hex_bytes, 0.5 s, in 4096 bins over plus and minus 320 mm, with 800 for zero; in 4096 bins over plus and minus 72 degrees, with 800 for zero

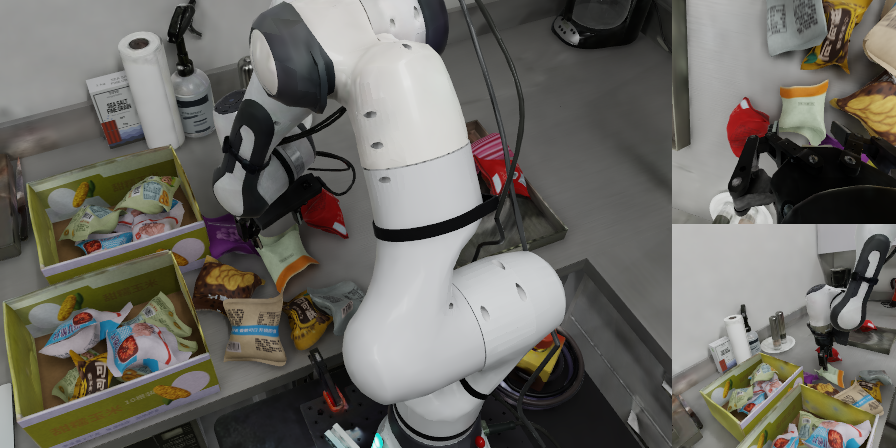R -123 1027 841, 15 99 -1, -81 12 -58, 87. Camera 1103, -1 76 65, 100 1 0

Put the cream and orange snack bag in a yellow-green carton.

80380285580B7FB80F014
